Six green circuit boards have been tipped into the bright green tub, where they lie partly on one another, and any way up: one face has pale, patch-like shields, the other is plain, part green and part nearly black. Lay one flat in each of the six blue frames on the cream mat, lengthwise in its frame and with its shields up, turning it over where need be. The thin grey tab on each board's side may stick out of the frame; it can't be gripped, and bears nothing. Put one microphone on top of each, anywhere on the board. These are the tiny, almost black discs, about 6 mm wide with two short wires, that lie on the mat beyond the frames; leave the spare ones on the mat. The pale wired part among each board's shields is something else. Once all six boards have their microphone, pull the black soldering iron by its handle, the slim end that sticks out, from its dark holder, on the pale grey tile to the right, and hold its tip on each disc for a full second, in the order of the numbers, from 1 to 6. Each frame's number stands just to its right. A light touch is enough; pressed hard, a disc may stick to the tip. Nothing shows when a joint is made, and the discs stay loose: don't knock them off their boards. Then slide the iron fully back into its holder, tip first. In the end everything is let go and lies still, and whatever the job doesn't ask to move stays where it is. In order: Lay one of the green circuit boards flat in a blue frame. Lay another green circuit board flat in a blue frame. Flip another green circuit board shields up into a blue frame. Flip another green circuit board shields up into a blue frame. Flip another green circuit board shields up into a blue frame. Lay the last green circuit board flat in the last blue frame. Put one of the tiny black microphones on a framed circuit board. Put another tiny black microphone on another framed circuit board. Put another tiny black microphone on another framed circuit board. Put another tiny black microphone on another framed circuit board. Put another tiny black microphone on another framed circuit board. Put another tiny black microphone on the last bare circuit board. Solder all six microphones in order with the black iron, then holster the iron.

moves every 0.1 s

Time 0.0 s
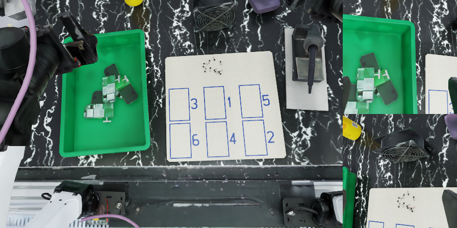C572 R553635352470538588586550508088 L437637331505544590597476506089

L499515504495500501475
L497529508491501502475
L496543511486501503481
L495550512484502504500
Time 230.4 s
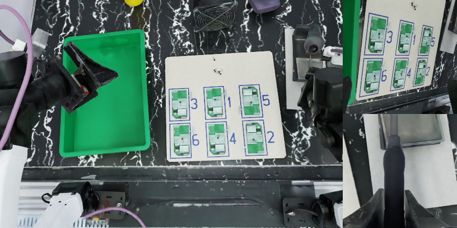C572 R574695323515561578598502480017 L449654315544561566571431516087

R483498472496493500490
R472501479494488499490
R469502483494487499490
R465498486495485500490
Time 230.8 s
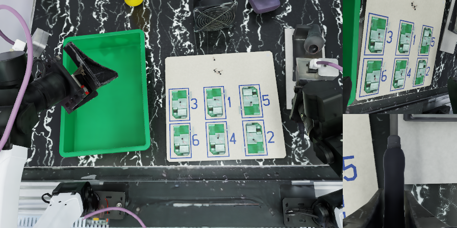C572 R566695316507564576600500491017 L449654315544561566571431516087

R464494489496484501490
R465491493497485502490
R459487495497484503490
R455483497498482503490
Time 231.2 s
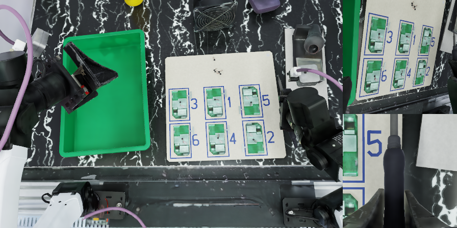C572 R557697311497568573600498506017 L449654315544561566571431516087

R457482499499483503490
R455484498498482504490
R454486496497482503490
R457486497497483503490
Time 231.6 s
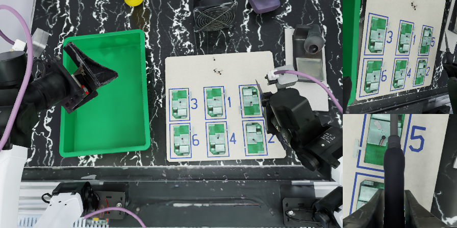C572 R545695309484571569597500522017 L449654315544561566571431516087

R455485497498482503490
R459485497498483504490
R460485497498483503490
R465485499499486503490
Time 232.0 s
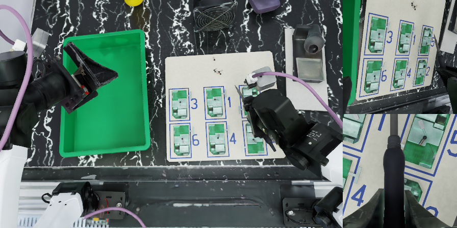C572 R535694306474573563593502536017 L449654315544561566571431516087

R471490500498489502490
R476494500498491501490
R479497501498492500490
R481496501498493501490
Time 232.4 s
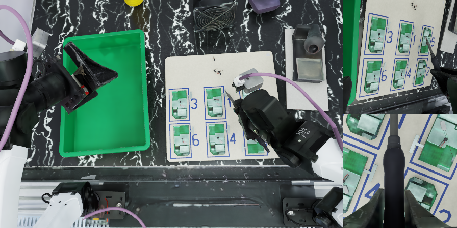C572 R530696305472576559591502542017 L449654315544561566571431516087

R482494502499493501490
R482493503499494502490
R481493503499494502490
R481494503499494502490
